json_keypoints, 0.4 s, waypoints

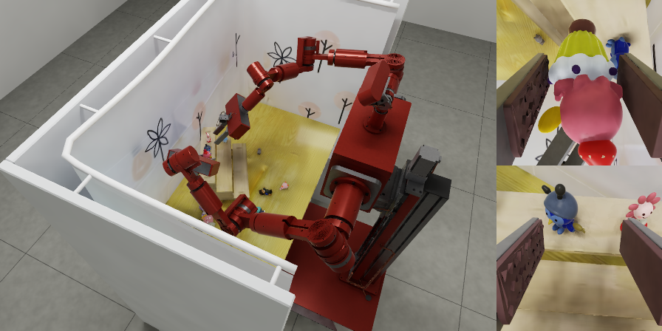R 533 37 241, 52 34 -79, 53 -85 -2, 43. L 514 149 241, 5 -70 -71, 100 5 1, 39. Camera 35 825 1302, 25 -54 -80, -91 -42 0
{"right": {"points": [470.6, -3.7, 335.1, 515.7, 63.8, 241.2, 549.3, 10.2, 240.2]}, "left": {"points": [508.7, 233.2, 326.5, 543.7, 150.8, 241.2, 484.7, 147.6, 240.6]}}

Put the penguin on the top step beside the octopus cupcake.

{"right": {"points": [439.1, -44.7, 367.3, 509.1, -3.6, 273.4, 516.8, -66.6, 272.9]}, "left": {"points": [522.1, 221.7, 299.0, 550.7, 139.5, 212.8, 502.5, 137.0, 212.8]}}
